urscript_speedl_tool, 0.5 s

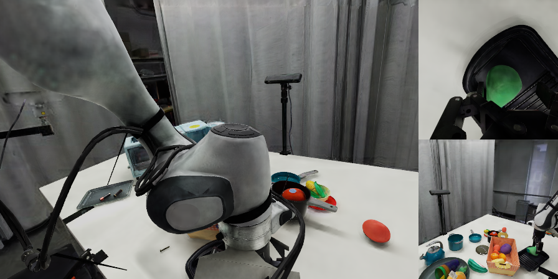R 19 419 265, -2 100 2, -96 -2 28, 83. Camera 471, -5 31 95, 99 15 0

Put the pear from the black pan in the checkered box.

speedl(in_tool([0.000, -0.001, 0.006, 0.00, -0.01, 0.00]), a=5)
rq_move(128)
